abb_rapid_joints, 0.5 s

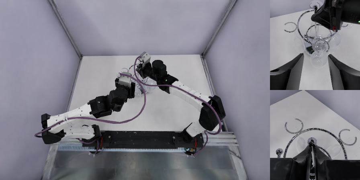R joints 40 88 70 6 -6 -5, 372 25 276, 67 71 -22, 73 -68 4, 6. L joints -69 61 62 -22 -49 -16, 229 70 316, 93 -30 -24, -30 -95 1, 50. Camera -168 16 962, 49 3 -87, 1 -100 -3
T_ROB_R: MoveAbsJ [39.6,88.0,69.9,6.2,-6.0,-4.9], vmax, fine, tool0;
T_ROB_R: g_MoveTo 5.8;
T_ROB_L: MoveAbsJ [-69.0,60.6,62.4,-22.5,-48.7,-16.0], vmax, fine, tool0;
T_ROB_L: g_MoveTo 50.1;

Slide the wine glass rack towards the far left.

T_ROB_R: MoveAbsJ [39.6,89.2,66.3,10.7,0.5,-3.3], vmax, fine, tool0;
T_ROB_R: g_MoveTo 0.0;
T_ROB_L: MoveAbsJ [-71.3,61.7,62.9,-21.7,-52.3,-17.5], vmax, fine, tool0;
T_ROB_L: g_MoveTo 49.6;
